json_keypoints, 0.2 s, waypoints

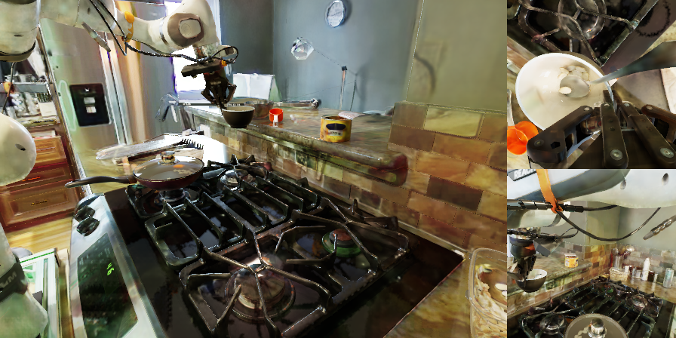R 640 328 224, 21 -4 -98, -59 79 -16, 6. Camera 177 -539 384, 52 77 -36, 83 -56 -2
{"arm": {"points": [614.9, 333.1, 341.2, 648.1, 317.6, 226.2, 632.9, 338.0, 222.0]}}

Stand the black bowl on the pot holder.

{"arm": {"points": [579.2, 393.8, 324.4, 613.7, 381.4, 209.7, 602.2, 397.4, 206.3]}}
